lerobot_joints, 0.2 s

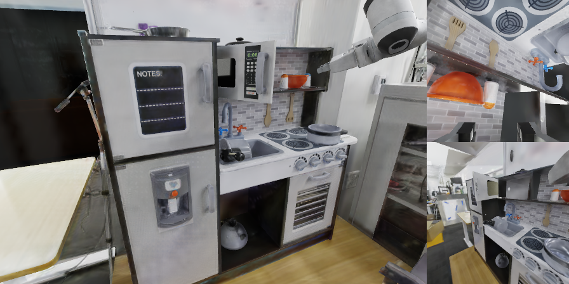R joints -56 34 11 -84 72 117 106, 618 -455 285, 84 41 -36, -48 87 -13, 36. Camera 120 332 290, 81 -49 -33, -52 -85 -3
{"j1.pos": -55.8, "j2.pos": 34.4, "j3.pos": 10.8, "j4.pos": -83.7, "j5.pos": 72.1, "j6.pos": 116.8, "j7.pos": 106.1, "grip.pos": 46}

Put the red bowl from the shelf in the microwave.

{"j1.pos": -55.8, "j2.pos": 36.5, "j3.pos": 11.3, "j4.pos": -80.4, "j5.pos": 73.9, "j6.pos": 117.3, "j7.pos": 105.2, "grip.pos": 46}
